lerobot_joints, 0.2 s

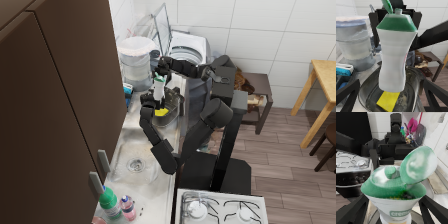R joints -49 28 30 -108 -89 31 67, 485 -26 481, 0 95 -31, 100 0 0, 75. L joints 40 -34 -29 103 85 -44 -51, 491 55 444, 1 -99 -14, -100 -1 0, 99. Torso joints 12. Base. Camera 155 1113 1470, 16 -67 -73, -97 -24 0
{"right_j1.pos": -48.8, "right_j2.pos": 28.5, "right_j3.pos": 30.1, "right_j4.pos": -107.6, "right_j5.pos": -88.7, "right_j6.pos": 31.2, "right_j7.pos": 66.8, "right_grip.pos": 75, "left_j1.pos": 40.1, "left_j2.pos": -33.5, "left_j3.pos": -29.0, "left_j4.pos": 103.1, "left_j5.pos": 84.7, "left_j6.pos": -43.6, "left_j7.pos": -51.5, "left_grip.pos": 99, "t1.pos": 11.8, "forward.pos": 0.0, "left.pos": 0.0, "turn_left.pos": 0.0}

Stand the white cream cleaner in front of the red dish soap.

{"right_j1.pos": -48.8, "right_j2.pos": 28.5, "right_j3.pos": 30.1, "right_j4.pos": -107.6, "right_j5.pos": -88.7, "right_j6.pos": 31.2, "right_j7.pos": 66.8, "right_grip.pos": 34, "left_j1.pos": 40.1, "left_j2.pos": -30.5, "left_j3.pos": -30.0, "left_j4.pos": 103.2, "left_j5.pos": 81.9, "left_j6.pos": -41.6, "left_j7.pos": -51.5, "left_grip.pos": 100, "t1.pos": 11.8, "forward.pos": 0.0, "left.pos": 0.0, "turn_left.pos": 0.0}
